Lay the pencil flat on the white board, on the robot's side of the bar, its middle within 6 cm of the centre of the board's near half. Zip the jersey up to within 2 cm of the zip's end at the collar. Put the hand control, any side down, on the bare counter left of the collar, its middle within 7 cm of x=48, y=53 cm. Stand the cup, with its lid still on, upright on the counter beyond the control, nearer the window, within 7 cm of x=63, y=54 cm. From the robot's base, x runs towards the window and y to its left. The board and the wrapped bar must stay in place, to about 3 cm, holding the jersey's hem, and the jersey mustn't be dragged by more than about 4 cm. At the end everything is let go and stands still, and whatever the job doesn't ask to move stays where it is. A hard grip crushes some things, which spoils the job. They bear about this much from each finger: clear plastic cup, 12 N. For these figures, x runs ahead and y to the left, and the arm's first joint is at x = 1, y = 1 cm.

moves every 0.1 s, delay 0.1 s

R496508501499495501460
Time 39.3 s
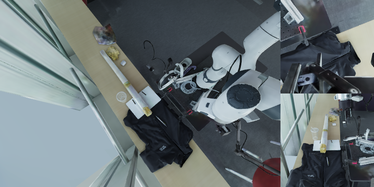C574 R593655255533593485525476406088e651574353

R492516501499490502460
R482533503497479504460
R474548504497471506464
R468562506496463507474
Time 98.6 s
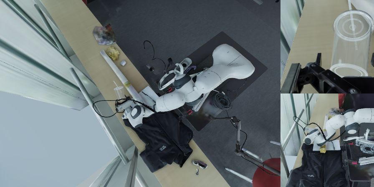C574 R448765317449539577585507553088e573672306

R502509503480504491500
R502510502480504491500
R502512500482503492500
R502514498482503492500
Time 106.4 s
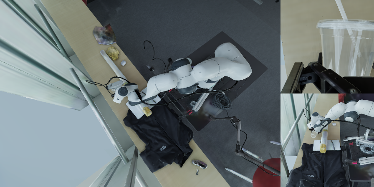C574 R440772328471593524588516545083e563658323

R493499511497501499500
R492499510497501498500
R492499508497500498500
R491500508497500498500
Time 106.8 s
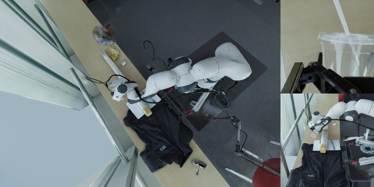C574 R439771332471593523589517543083e563658325

R493501505497500498500
R494502503497500498500
R495503500
R496503499
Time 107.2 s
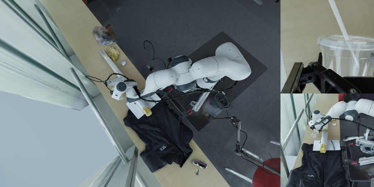C574 R438770334472593522589517542083e562658327

R496504499
R496504499
R494503499
R492501498
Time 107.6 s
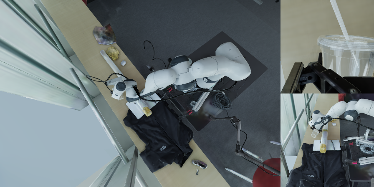C574 R439771335474594521590515542083e562659328

R492499497
R493498496
R495497496
R498497497
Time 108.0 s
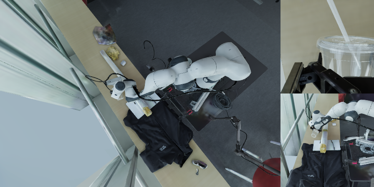C574 R438772334473594520589516542083e562661329

R499497499
hold
R502499501
R502500501
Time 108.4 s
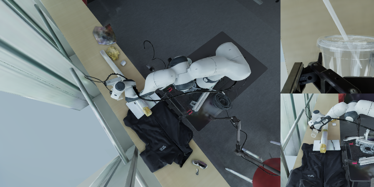C574 R437771334473594520589517542083e562662329

R502500501
R502500501
R502500501
R502500501
R502500501
R502500501
R502497502503500501500
R501494502506500502500
R501491501509499503500
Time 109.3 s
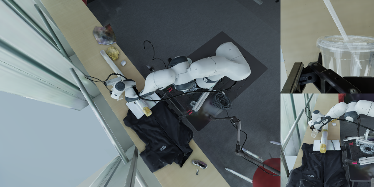C574 R437771334473594520589516543083e562662328

R500488500511499505500
R500486499512499506500
R500485499513500506500
R500485500512500506500
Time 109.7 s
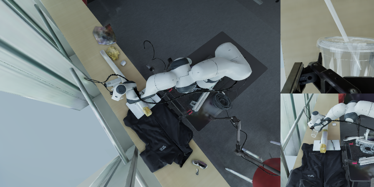C574 R437769334470591530588514546083e563661324

R500486500510500506500
R500489501507500505500
R500492501504500504500
R499493501503500503500
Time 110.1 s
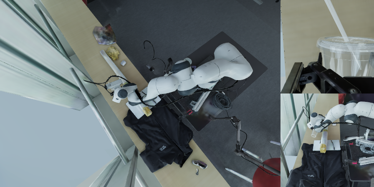C574 R437768334467587536587513547083e564660320

R499493500502500503500
R499493499502500503500
R500494497
R501496497
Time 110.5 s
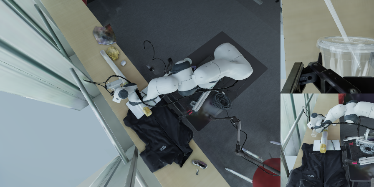C574 R437767335466586538587514547083e565659320

R501498498
hold
hold
hold
